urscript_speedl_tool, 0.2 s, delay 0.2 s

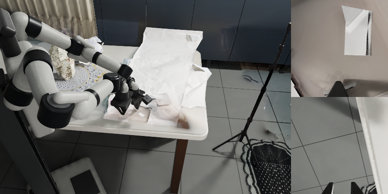R -99 810 777, 0 100 0, 35 0 94, 14. L -45 969 962, 12 99 -12, -65 -1 -76, 0. Camera 985, 0 68 73, 100 0 0

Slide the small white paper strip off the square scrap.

speedl(in_tool([0.000, 0.000, 0.000, 0.00, 0.00, 0.00]), a=5) # right
rq_move(219) # right
speedl(in_tool([-0.011, 0.006, -0.016, 0.01, -0.03, 0.00]), a=5) # left
rq_move(255) # left
